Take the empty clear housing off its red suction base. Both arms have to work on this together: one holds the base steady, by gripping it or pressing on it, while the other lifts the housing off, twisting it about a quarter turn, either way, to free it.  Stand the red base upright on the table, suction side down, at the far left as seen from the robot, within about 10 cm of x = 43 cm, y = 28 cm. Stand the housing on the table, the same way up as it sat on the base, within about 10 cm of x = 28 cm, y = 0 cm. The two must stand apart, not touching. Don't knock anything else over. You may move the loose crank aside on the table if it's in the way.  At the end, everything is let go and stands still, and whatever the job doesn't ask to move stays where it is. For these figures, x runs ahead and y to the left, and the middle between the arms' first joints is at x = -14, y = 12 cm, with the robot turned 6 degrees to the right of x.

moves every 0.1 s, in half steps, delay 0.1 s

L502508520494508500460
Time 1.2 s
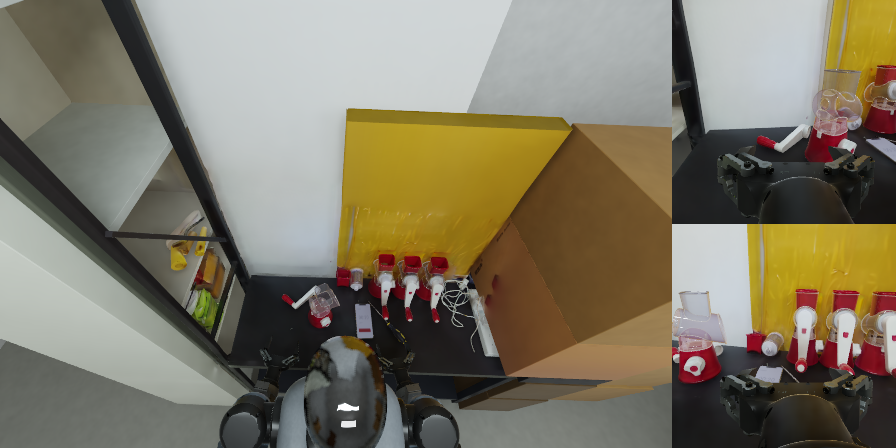C550 R558787344487526596599497514103e573734188 L456789346518527595598499482104e439736190

L503516539490518502460
L504518566486528507460e382570576
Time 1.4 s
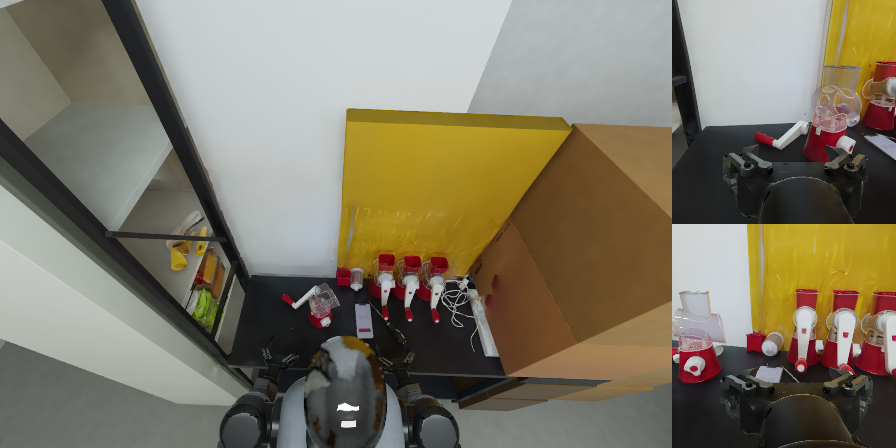C550 R558787344487526596599497514103e573734188 L457791348522530593598498478086e435738192

L506528580482534509476e366582604
L504528592483538511488
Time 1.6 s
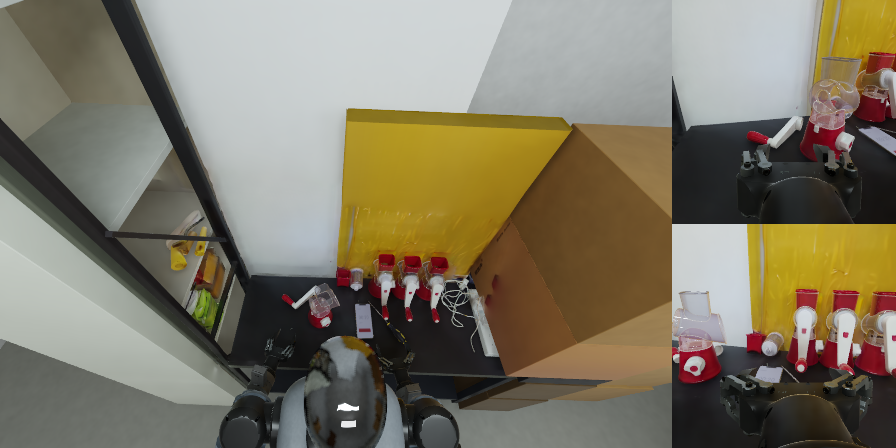C550 R558787344487526596599497514103e573734188 L458794355531536588595498468060e424746200

L500532597481538513500
L499534601482538516500
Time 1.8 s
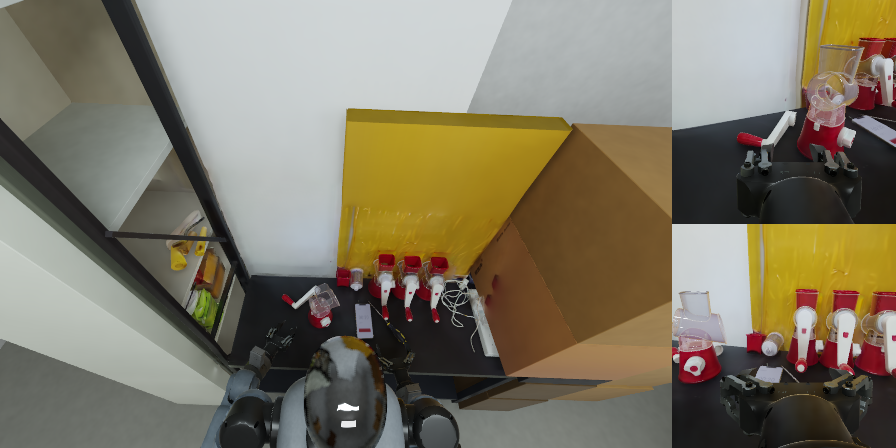C550 R558787344487526596599497514103e573734188 L459797364542544580589498455053e411754214

L500536599482538516500
L498536592483536514500
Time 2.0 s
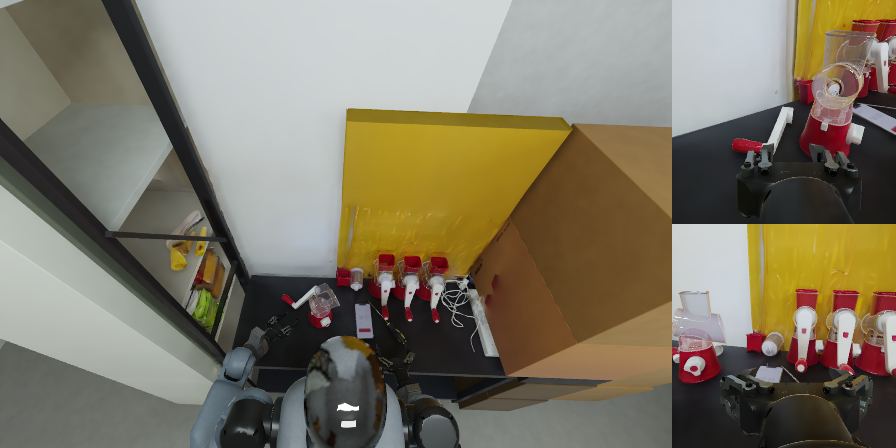C550 R558787344487526596599497514103e573734188 L460801373550551570582499442053e400759232

L495536590484534516500e419482675
L494530573488526514500e442472641
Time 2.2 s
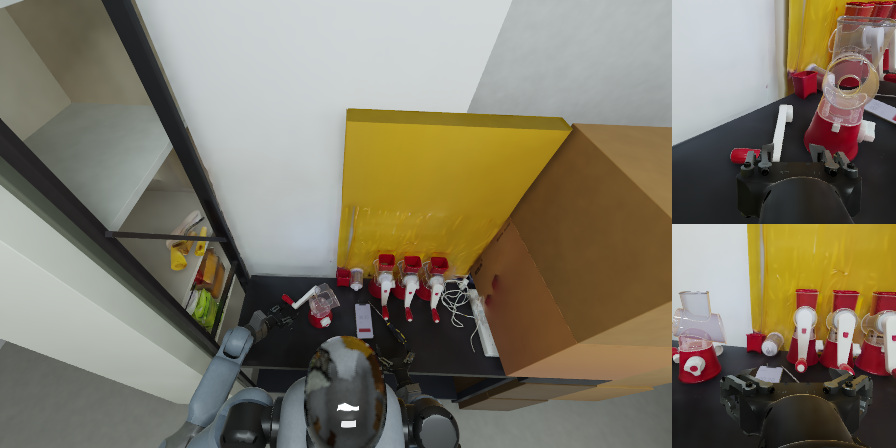C550 R558787344487526596599497514103e573734188 L461804382556558559573499432053e392760249

L491526558491520514500
L497518529495510506500
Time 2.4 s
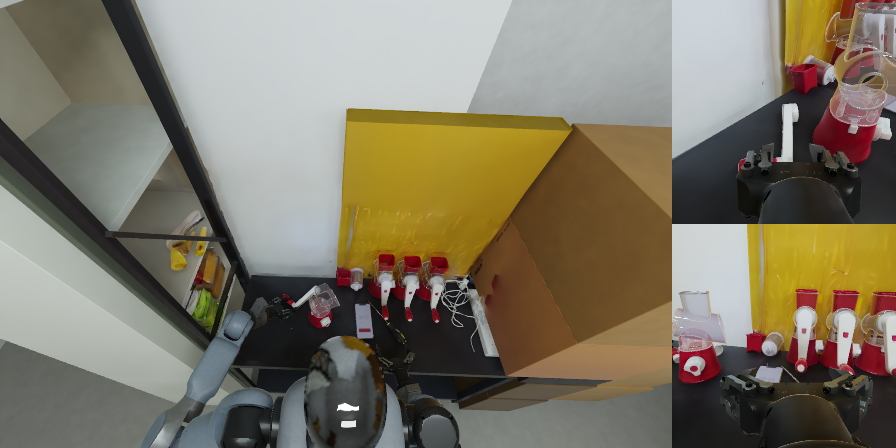C550 R558787344487526596599497514103e573734188 L461806388558562552567500425053e387757262

L493506515
L496504499
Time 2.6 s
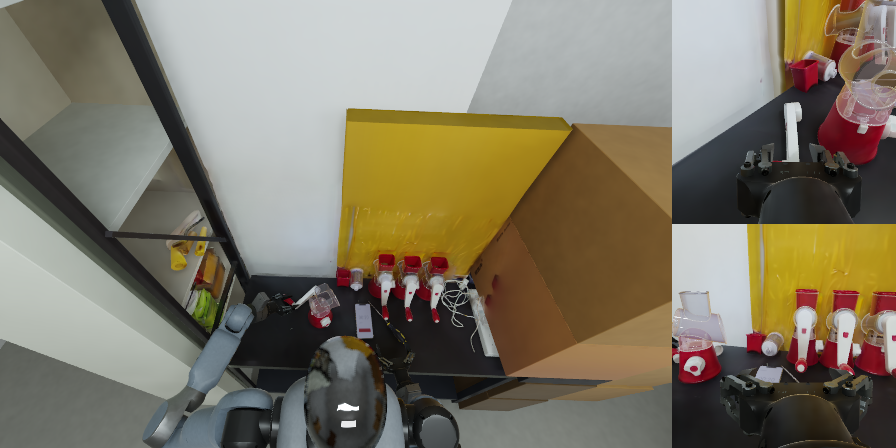C550 R558787344487526596599497514103e573734188 L461807391558564550565500424053e386757267

hold
hold
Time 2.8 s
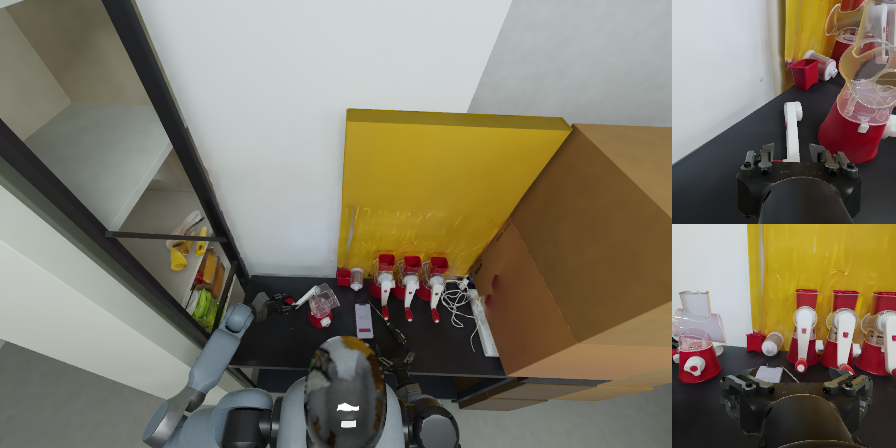C550 R558787344487526596599497514103e573734188 L460808391558564550565500424053e386757268

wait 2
L518518513
L537534528
L550542537
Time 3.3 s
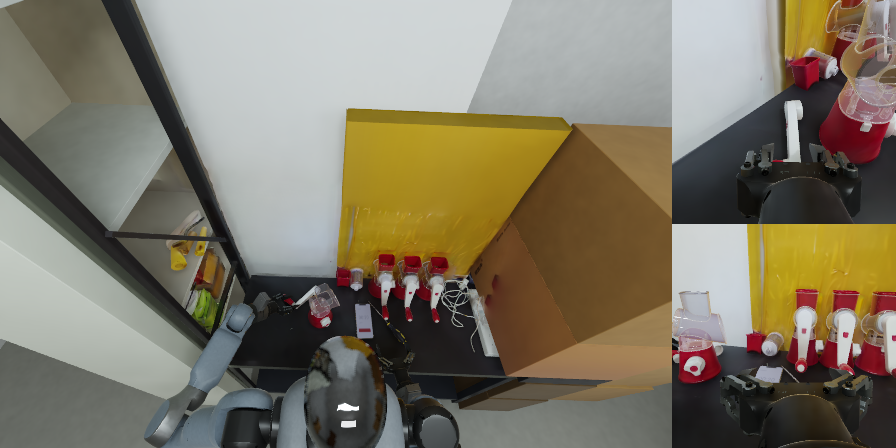C550 R558787344487526596599497514103e573734188 L462810392558564550564501424053e388759269

L545542540498498499500e527524549
L537536534e519514542
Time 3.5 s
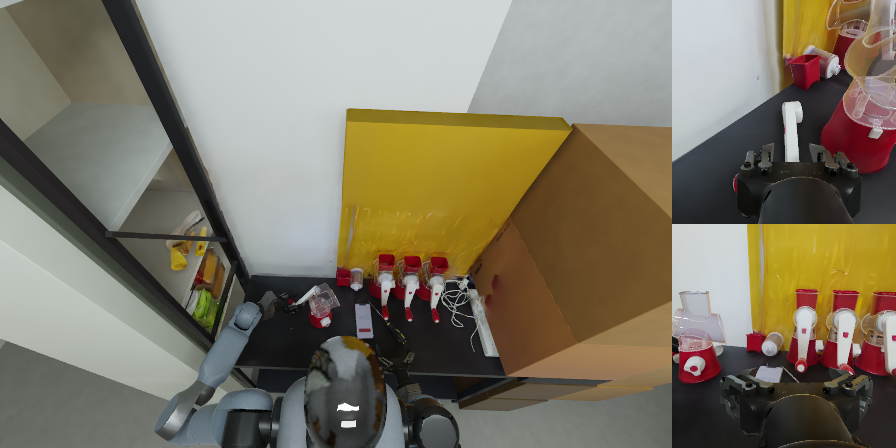C550 R558787344487526596599497514103e573734188 L466813395558564549564500423053e390762272

L529530527
L516516516500500500460
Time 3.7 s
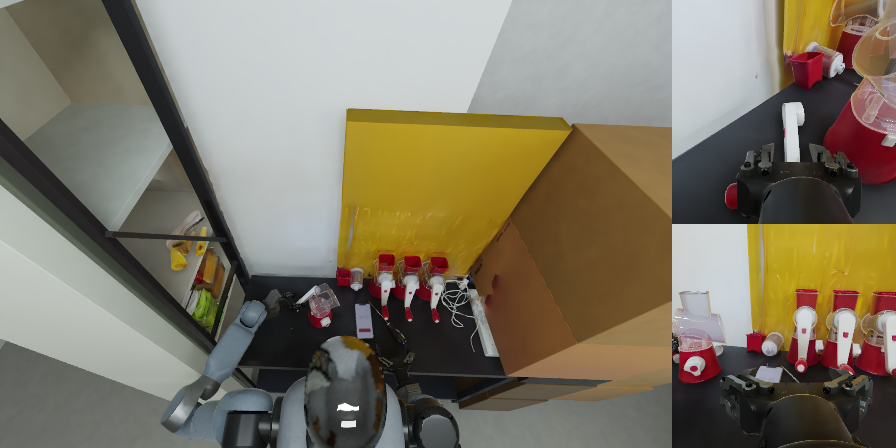C550 R558787344487526596599497514103e573734188 L471818399558565549565499424053e393763277

L506506508500500500460
L499498504502500501460
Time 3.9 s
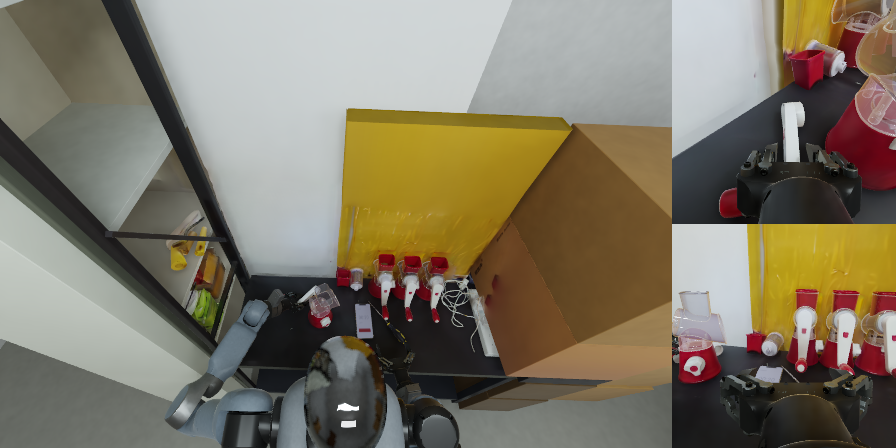C550 R558787344487526596599497514103e573734188 L472820400558565549565499424033e394764278

L502498501500500500477
L502500501500500500481
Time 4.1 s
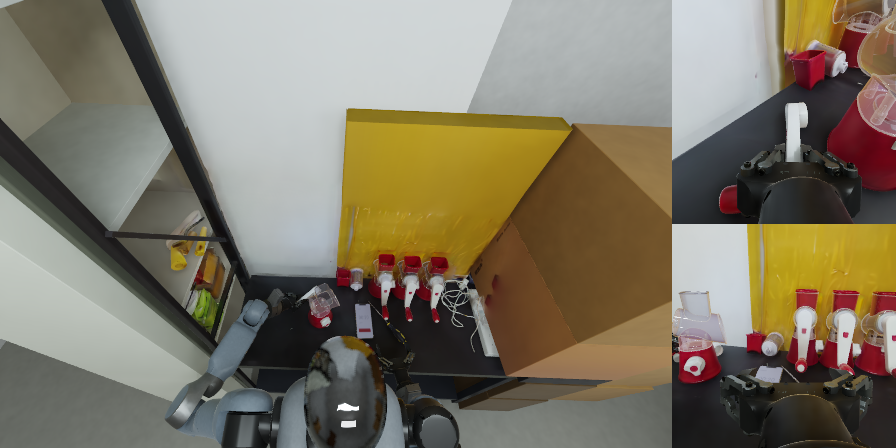C550 R558787344487526596599497514103e573734188 L472819400558565549565500424020e394764279

L502500501500500500481
L502500501500500500481
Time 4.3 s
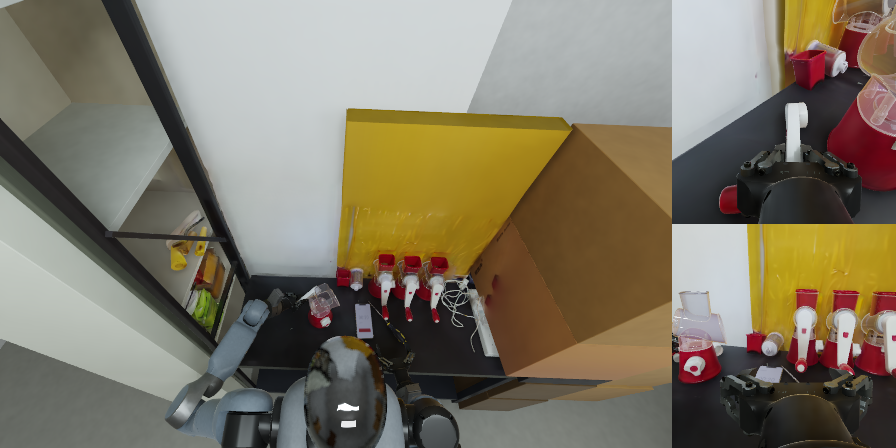C550 R558787344487526596599497514103e573734188 L472819400558565549565500424020e394764278

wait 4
R496492502496490499500 L487480487500494500490
R492484504491480498500 L473460473500488500490
R491470508487470494500e606478523 L453456450502480501490
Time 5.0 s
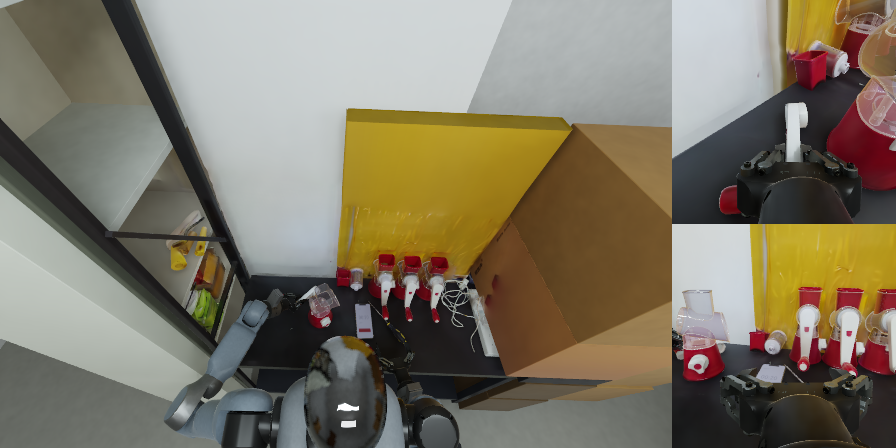C550 R558787344482529594598497519103e577733189 L470818399557565551567499426020e393764276

R485464508482464493500e621478536 L443464434503474500490
R481456510482458490500 L434482416500468500490e465452382
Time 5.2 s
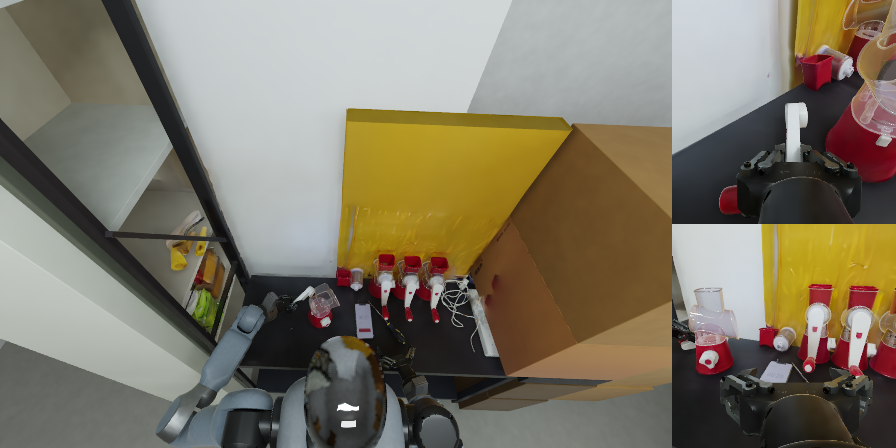C550 R557785345473535590595498530103e587731191 L464814394552565556574500432020e391762267

R484456510482456490500 L428490411500466500490e468438379
R487454513485456487500 L425494409502468501490
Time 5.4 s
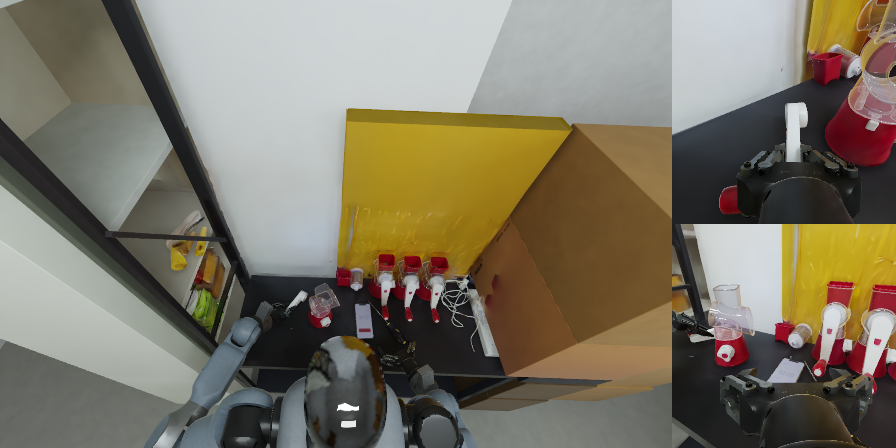C550 R554782345460543581590498545103e599730197 L456812386544565562582500443020e388757255

R487456513486456486500 L427496410500466500490
R486458514487456484500 L439510423500470500490
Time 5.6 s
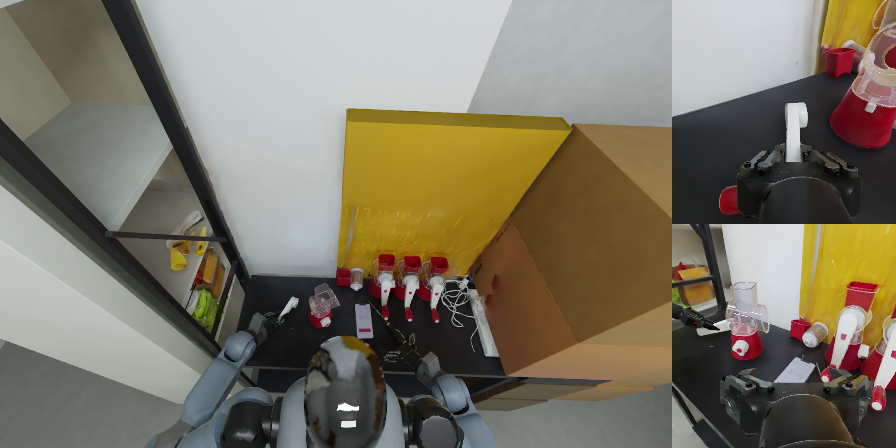C550 R552778345450549571581498558103e610729205 L448812378536565567588500453020e388752243

R490460515487458481500 L450524435501476498490e505452426
R493462515487458481500 L470530462500486500490e489460470
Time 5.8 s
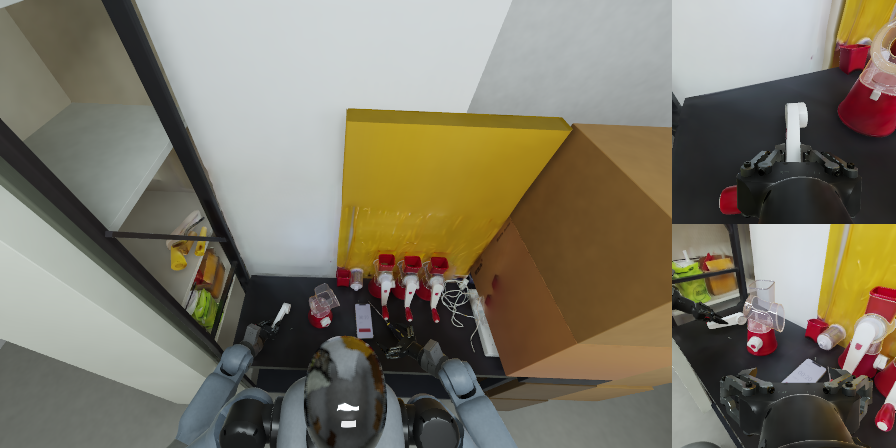C550 R550774346442556559571498571103e621728215 L442814371529564571593500463020e389749233

R491462514488458480500e599426635 L489530483
R494464516491458479500e583408637 L498518496
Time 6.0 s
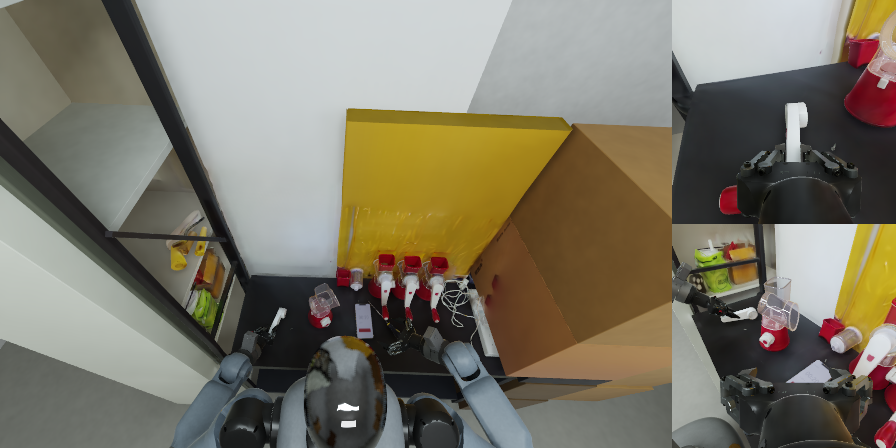C550 R549770347437562547559498581103e631723228 L439817367526565572594500466020e389746230

R491466511490458478500 L497510500
R489468517491460477500 L500502503501500498533
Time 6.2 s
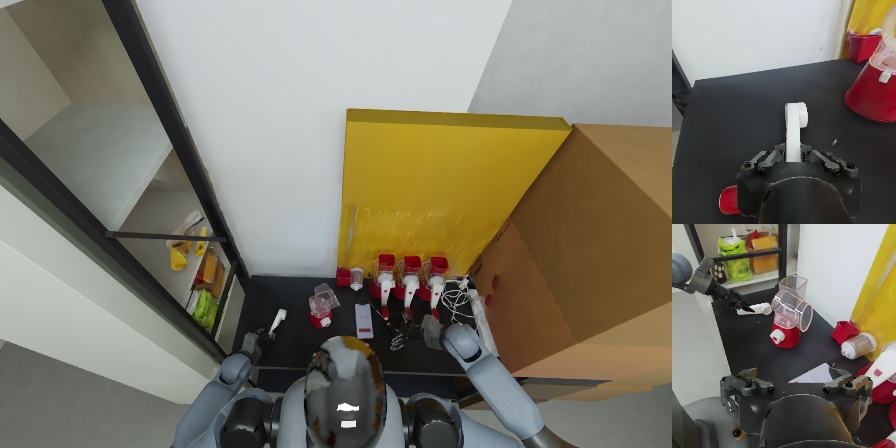C550 R547766347436568534545497589103e639714242 L439819367525565572594500466020e389746230

R482464521495458478500 L500498503501500498533e483486511
R471468528495458478500 L494482482500500500529e477460496
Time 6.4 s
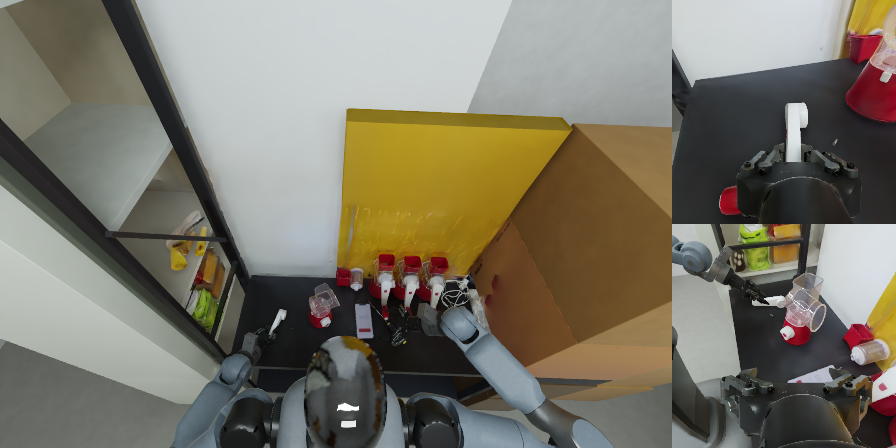C550 R546763348437574522530497595103e643704257 L439819367526564572594500467032e388745230

R464470537496460476500 L487468463500500503511
R446476546498460475500 L521446460503504500500
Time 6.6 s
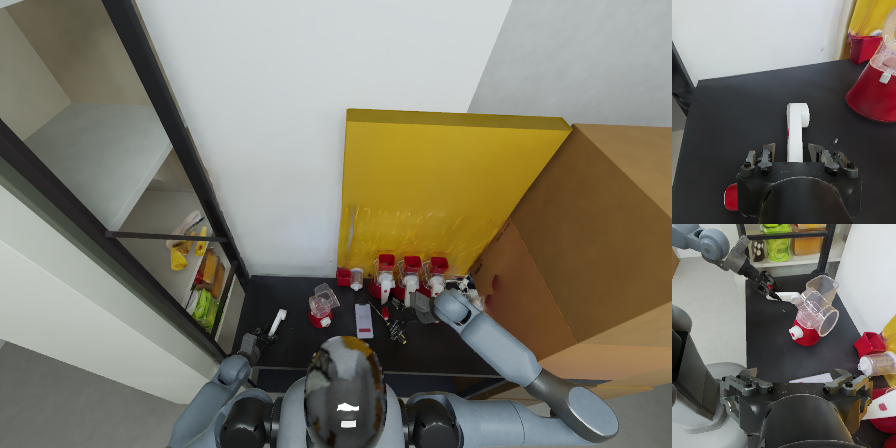C550 R542760350441580511515498599103e644693273 L438817365525565572594500467051e386741230

R433480556499460473500 L554434467504506498500
R415488564501460474500 L592438493505508497540
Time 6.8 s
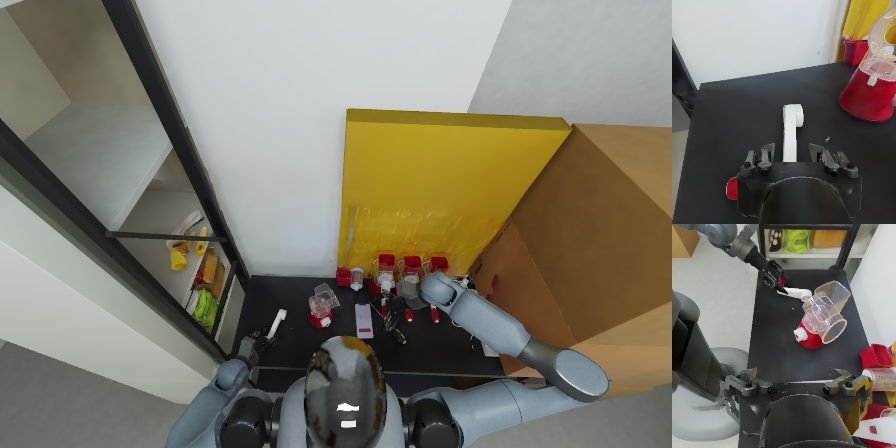C550 R536758355447585502500498600103e638680290 L440812361526564572594500466051e386738227

R404490574502462476500 L612448516505510497540e490532546
R397494576503464474500e345408647 L622448526508510496540e490548568
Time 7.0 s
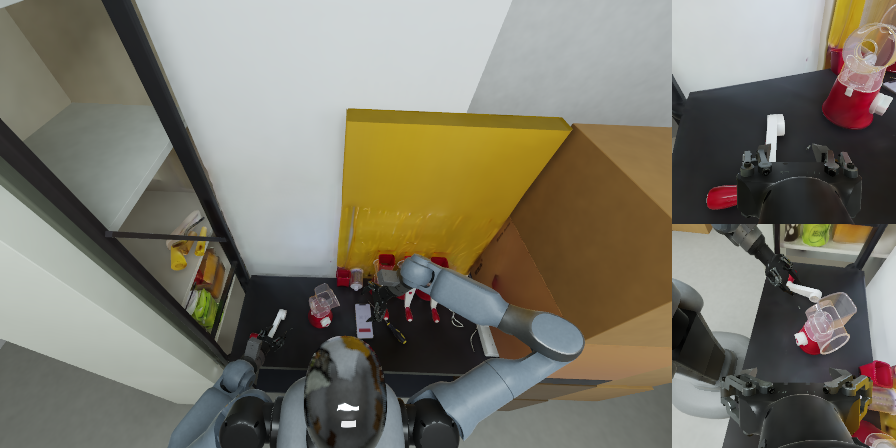C550 R527757361455589495485498599103e627669308 L449807361528563572593500464071e386739228

R395492579505466475500e332422626 L620448525508512496523
R402492580508468478500 L617452522507510495512
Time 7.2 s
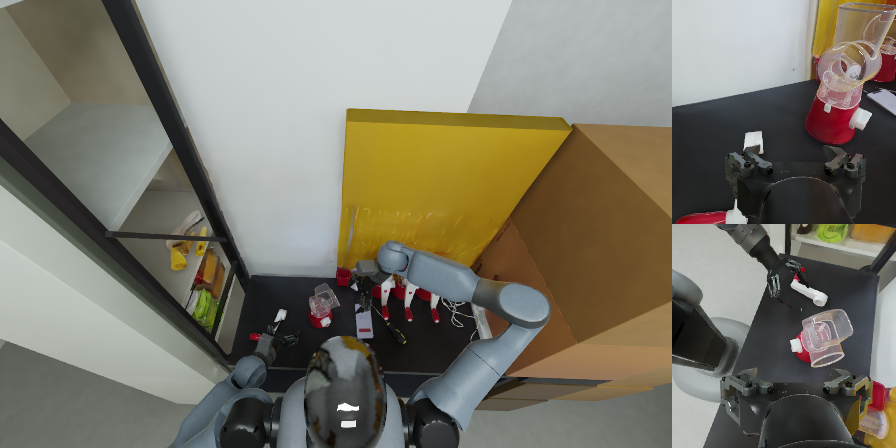C550 R516756368465593490472499596103e612660322 L461803363531562573592500461096e386745234

R405492579510468479500 L609454526508508496500
R422494562508474484500 L587462521505508497500e512548570
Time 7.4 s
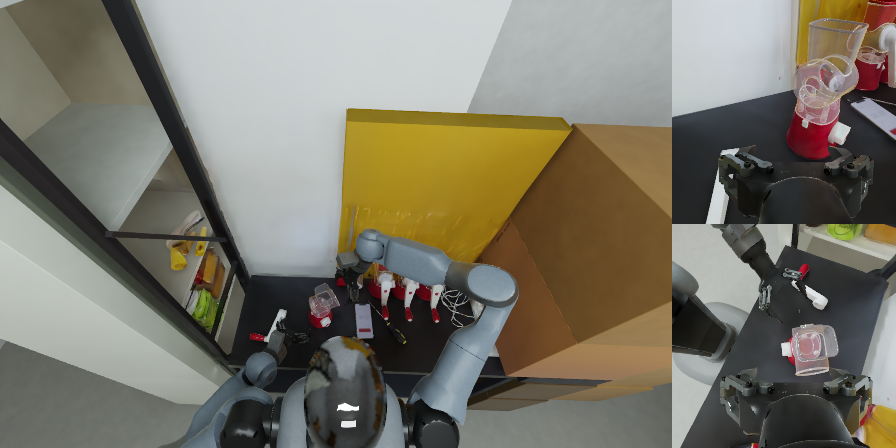C550 R507755375474596489460500592103e596656332 L472799365533560573591500458103e388752240

R436494551507482488500 L565468516504506498500e496524570
R471496531504492495500 L532482509
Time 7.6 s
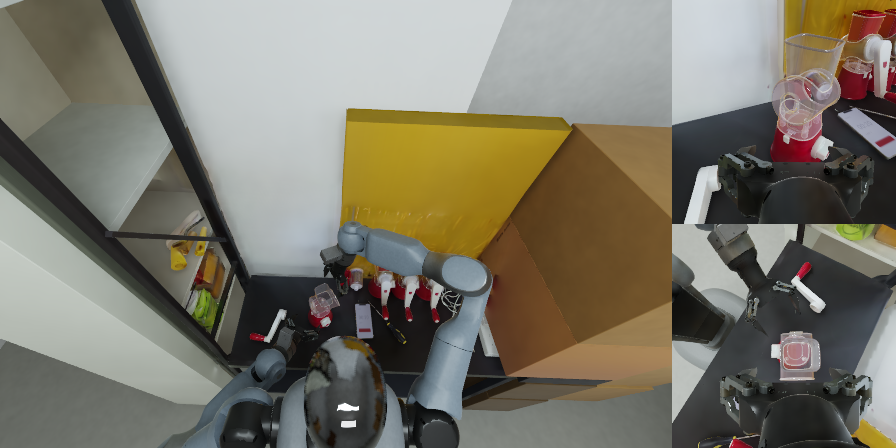C550 R499755380480597489452500588103e584655337 L480796367535559573590500456103e390757246

R488498511 L514492502
R502500504 L502496501
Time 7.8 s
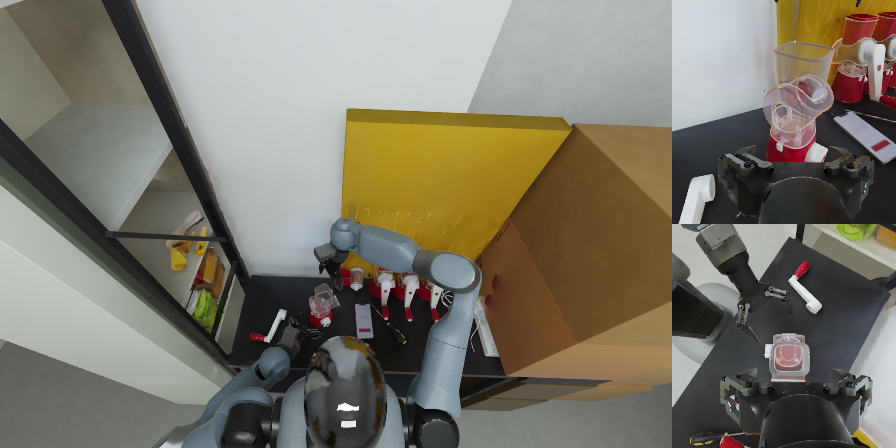C550 R496755382482598490450499587103e579655339 L482795368536558573589500455103e390758250

hold
hold
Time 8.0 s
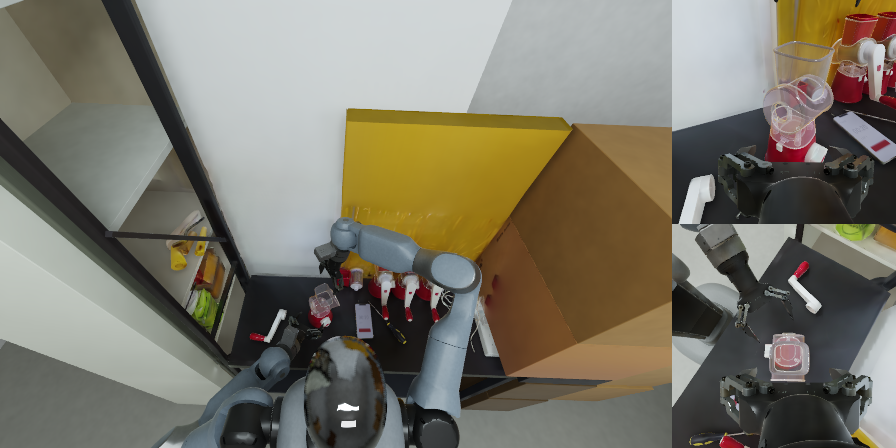C550 R496755382481598490450499587103e579655339 L483795368536558573589501455103e390759250

hold
R495520496505502488500 L508508509505490497500
R489540488511502478500 L517516520508480494500
R484554479515500473500 L526534522508474494500e553552511
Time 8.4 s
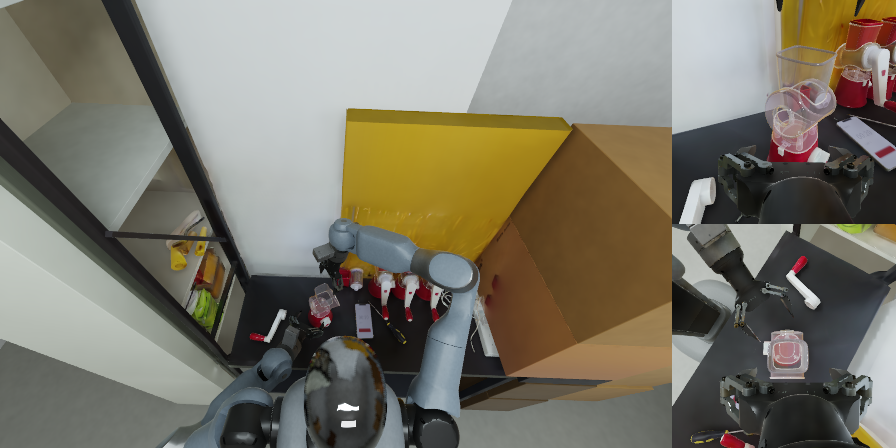C550 R497756383484598492452499588103e578654339 L483794369534556576591501458103e392760249

R490560484514500470500 L526534532509472495500e560554519
R496560489513500472500 L526540540504476498500
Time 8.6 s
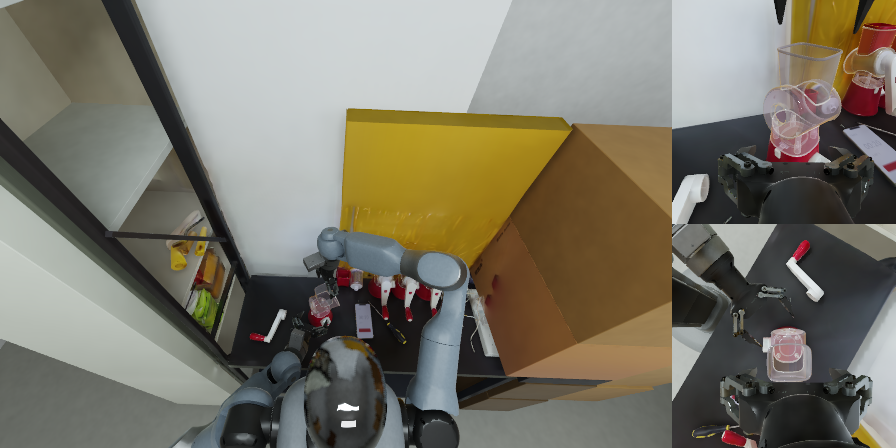C550 R495763381496600498452499588103e570653340 L486797372526551582595500469103e399767250

R495556493515498473500 L520542551501480498500
R503546497511500478500 L511536549502488501500e539532541
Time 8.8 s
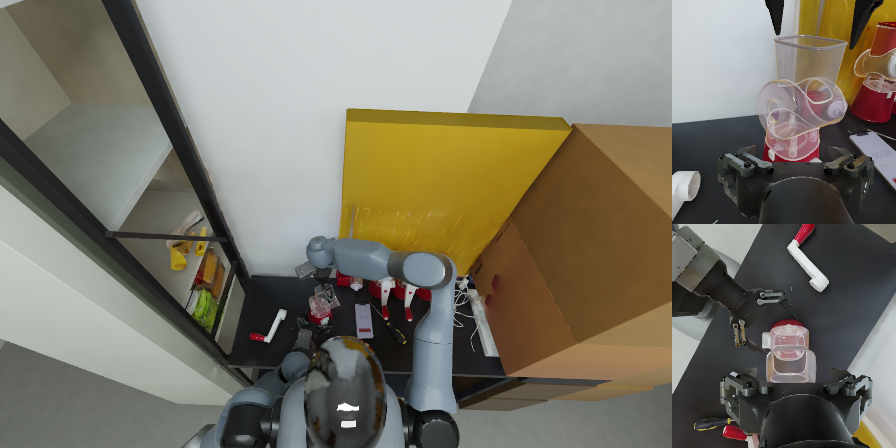C550 R494768381505600504452499588103e562653341 L488801377520550584597499477103e406773252

R501538496507498482500e466530519 L507532542500494503500e515516544
R504520501505500491460 L504518524499498502460
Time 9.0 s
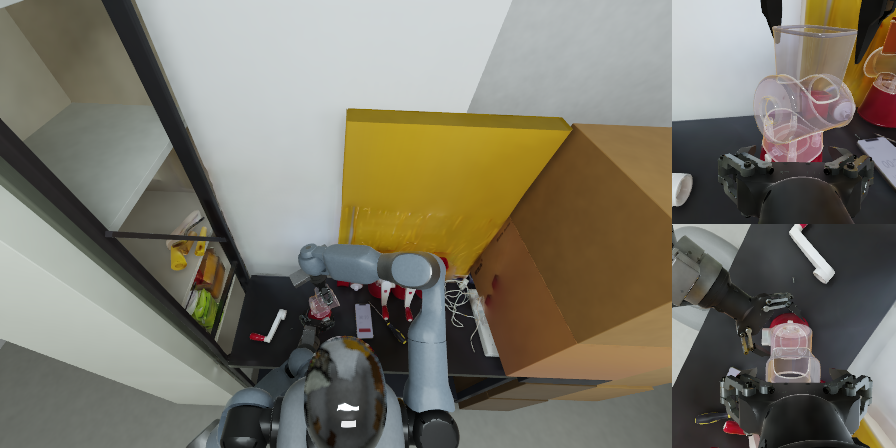C550 R494773381513599507452500588103e557655342 L489804381517550585598499481103e411776256

R495508493501500498460 L501508508500500500460
R497500497500500500460 L498504499500500500460
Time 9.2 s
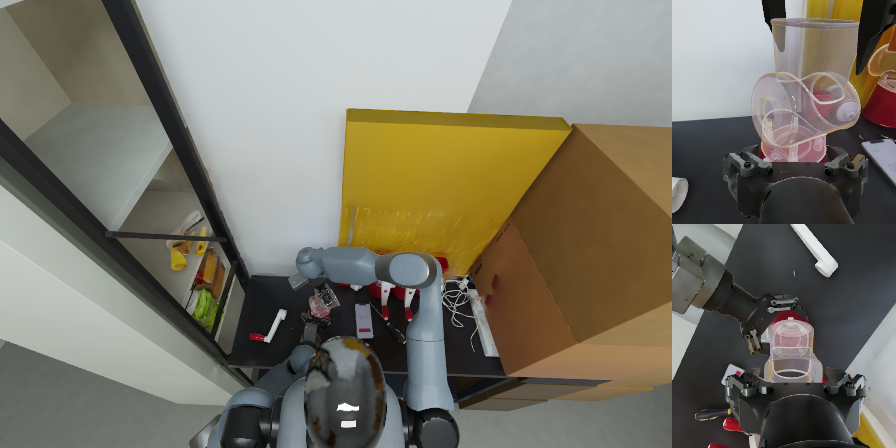C550 R495774381515598508452500588085e556657343 L490805383516550585598499482092e411776258

R498500499500500500460 L498502499500500500460
R498500499500500500460 L498502499500500500460
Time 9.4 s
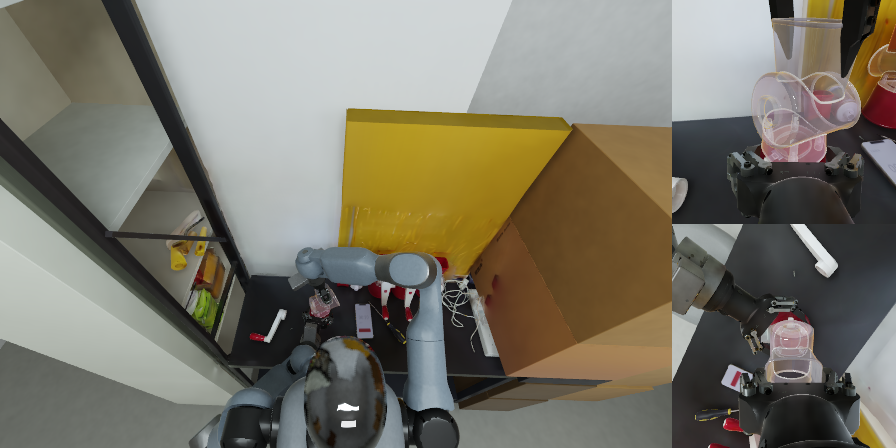C550 R495774380515598508452500588070e556657343 L490805383516550585598499482089e411776258

R498500499500500500460 L500502500500500500460
R498500499500500500460
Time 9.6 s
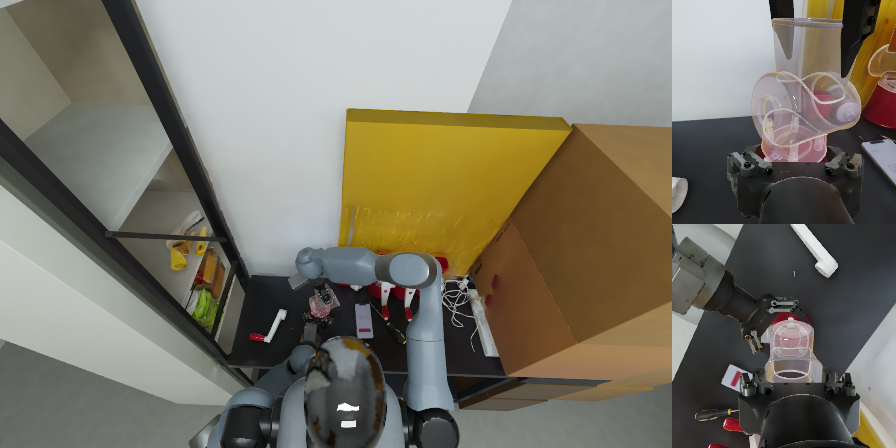C550 R495774380515598508452500588070e556657343 L490805383516550585598499482089e411776258

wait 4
R499500502500490500490
R497500503500480500490
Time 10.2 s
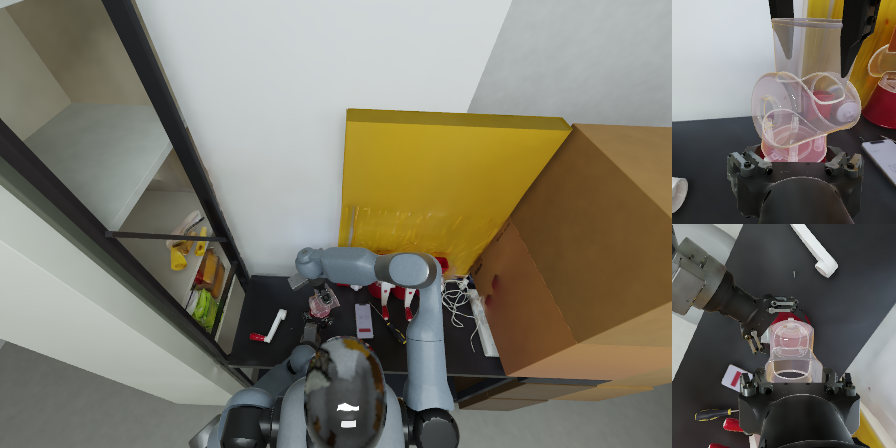C550 R494774380515598509451500587070e556657343 L490805384516550585598499482089e411776258

R497500503500468500490
R496500505500460500490
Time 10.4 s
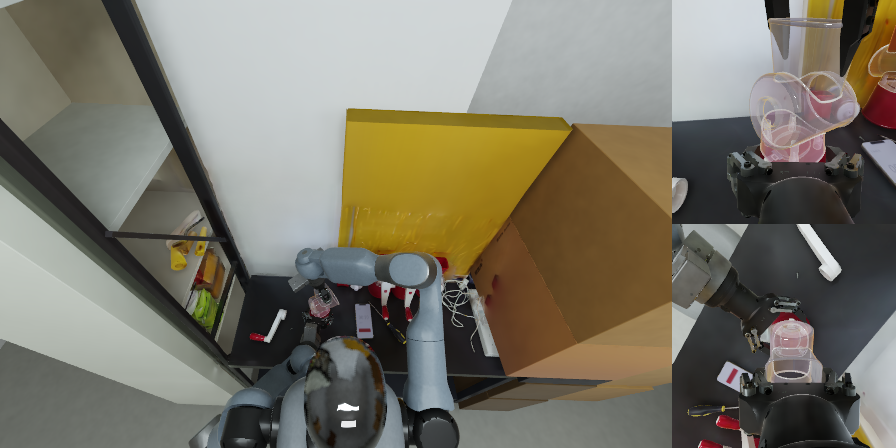C550 R494774381514598510443500582070e556657343 L490805384516550585598499482089e411776258

R496500505500456500490
R496500505500454500490e528518510
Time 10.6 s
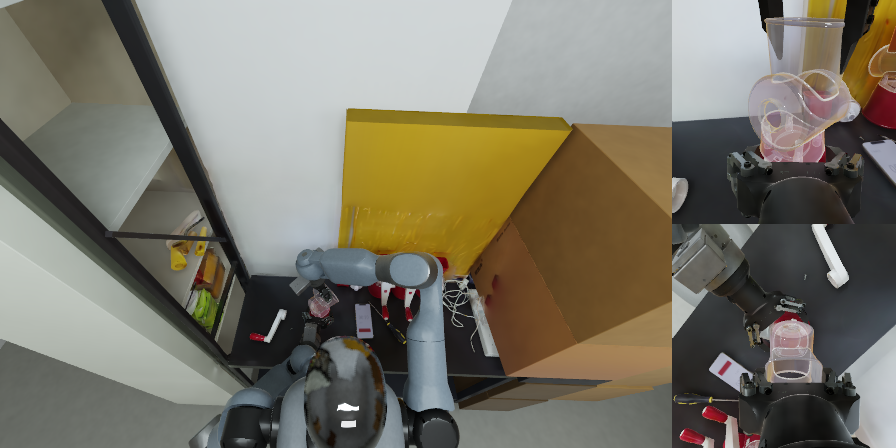C550 R493774381513598512434500575070e556656343 L490805384516550585598499482089e411776258

R496500505500452500490e535528514
R495500503497454500490
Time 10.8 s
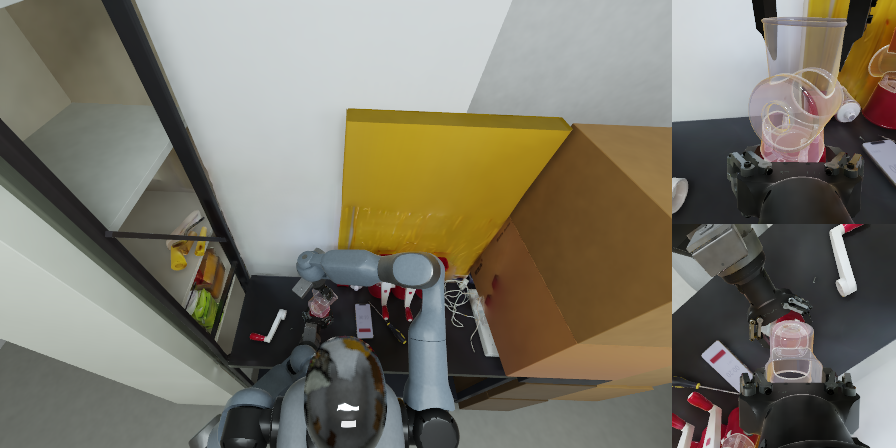C550 R493774382511598514422500563070e558657343 L490805384516549585598499482089e411776258

R493500502498454499490
R493500505500454500490e529522509
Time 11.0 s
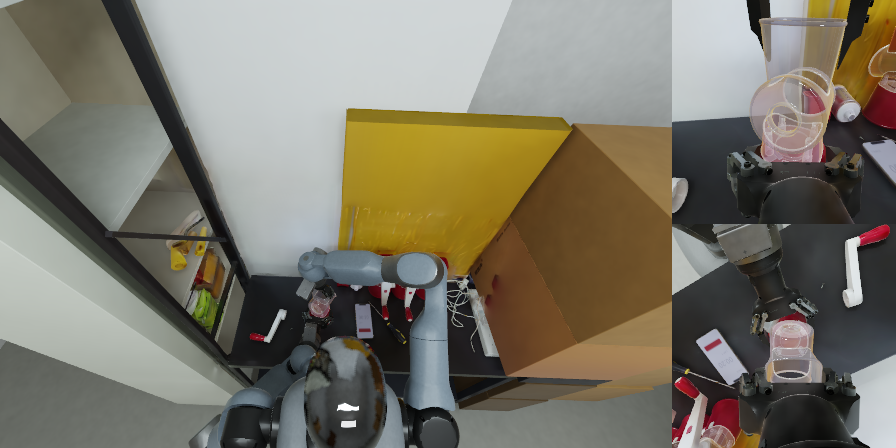C550 R492774383508598516411500545070e561659344 L490805384516550585598499482089e411776258

R493500502500452500490e537530512
R494500500499454502490
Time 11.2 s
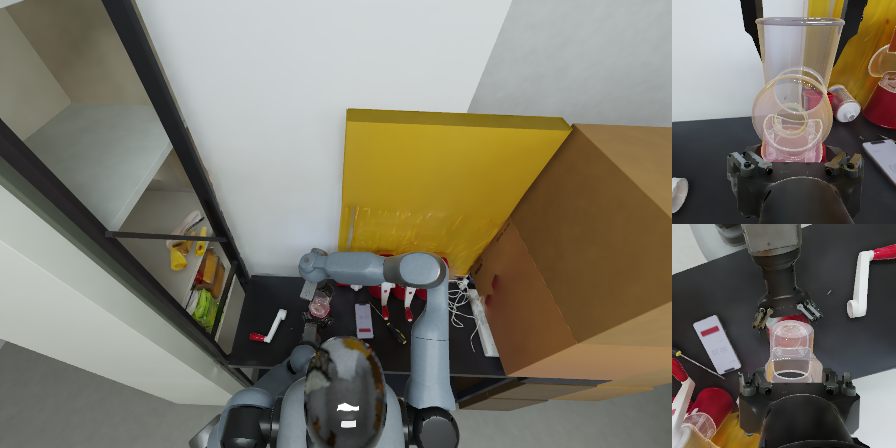C550 R491774383506598517404500528070e563661345 L490805384516550585598499482089e411776258

R493500499500454500490
R493500499500454500490
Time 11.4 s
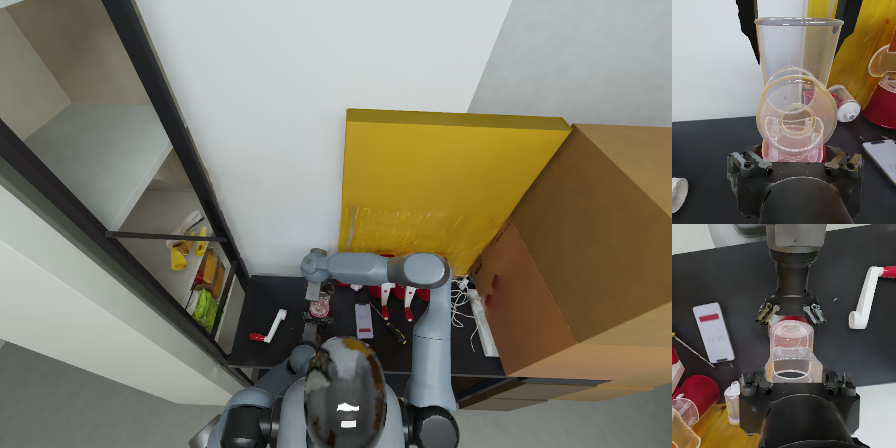C550 R490774383502598518401500512070e566662346 L490805384516550585598499482089e411776258

R493500499500452500490e530528507
R493500499499452502490e535536511
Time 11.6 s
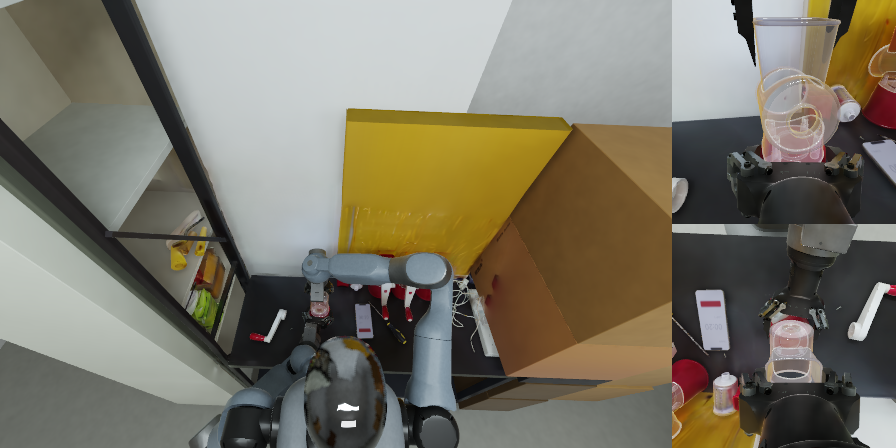C550 R489774383500598518400501494070e568663346 L490805384516550585598499482089e411776258

R494500498499458502490
R494500498500462500490
